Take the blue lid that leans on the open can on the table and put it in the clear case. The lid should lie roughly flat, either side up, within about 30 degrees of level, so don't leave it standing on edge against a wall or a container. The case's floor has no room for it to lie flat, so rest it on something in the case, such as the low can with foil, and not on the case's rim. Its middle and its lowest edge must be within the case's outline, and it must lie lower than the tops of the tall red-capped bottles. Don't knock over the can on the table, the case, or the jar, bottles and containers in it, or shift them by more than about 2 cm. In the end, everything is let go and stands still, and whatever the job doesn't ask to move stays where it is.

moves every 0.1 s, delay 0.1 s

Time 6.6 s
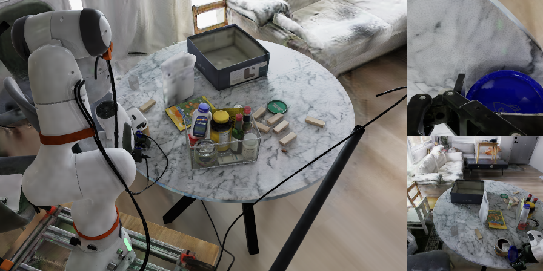C545 R427762498506593537401500514085e414609445

R500494498
R500495498
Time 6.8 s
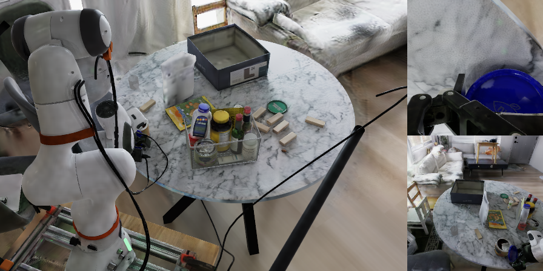C545 R427762498506593537401500514085e414609445

R500495497
R500495498
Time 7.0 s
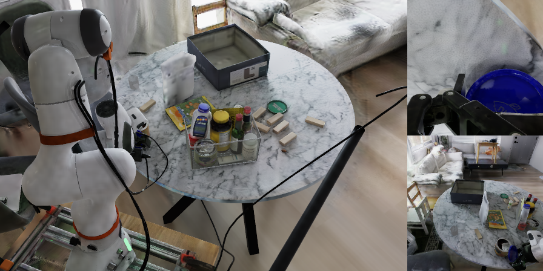C545 R427762498506593537401500514085e414608445

R500495498
R500497498
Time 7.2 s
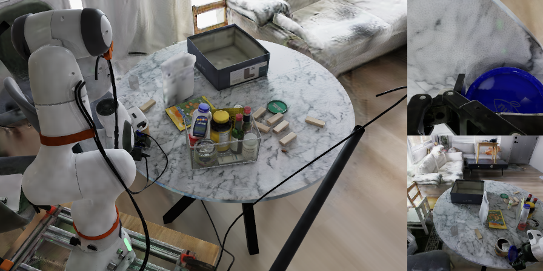C545 R427762498505593536401500515085e415607444

R500499497
R500501496
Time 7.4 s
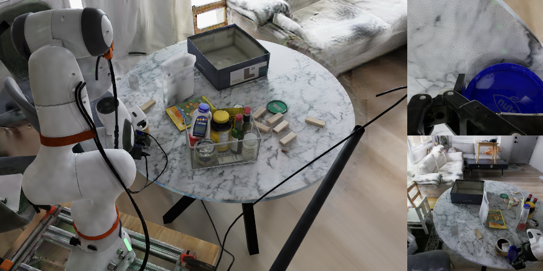C545 R427761498505593536401499516085e416606443

R500502496
R501502497
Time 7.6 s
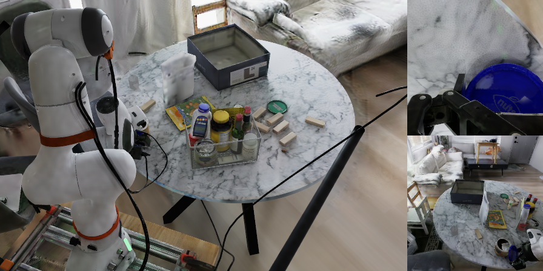C545 R427761498505593535401499515085e416606442

hold
hold
